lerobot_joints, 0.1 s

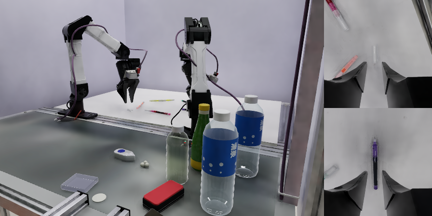R joints 28 115 86 -66 25 104, 337 -164 46, 12 -40 -91, -96 -27 0, 30. L joints -27 88 53 -57 34 90, 188 136 58, -27 -50 -82, -89 45 2, 31. Camera -770 -561 325, 85 45 -26, 47 -88 0
{"right_j1.pos": 28.5, "right_j2.pos": 115.2, "right_j3.pos": 85.9, "right_j4.pos": -65.6, "right_j5.pos": 24.5, "right_j6.pos": 104.2, "right_grip.pos": 35, "left_j1.pos": -27.2, "left_j2.pos": 88.0, "left_j3.pos": 53.3, "left_j4.pos": -56.6, "left_j5.pos": 34.4, "left_j6.pos": 90.1, "left_grip.pos": 36}

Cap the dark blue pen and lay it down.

{"right_j1.pos": 28.5, "right_j2.pos": 115.2, "right_j3.pos": 85.9, "right_j4.pos": -65.6, "right_j5.pos": 24.5, "right_j6.pos": 104.2, "right_grip.pos": 34, "left_j1.pos": -27.2, "left_j2.pos": 88.2, "left_j3.pos": 51.9, "left_j4.pos": -54.6, "left_j5.pos": 34.2, "left_j6.pos": 89.9, "left_grip.pos": 37}
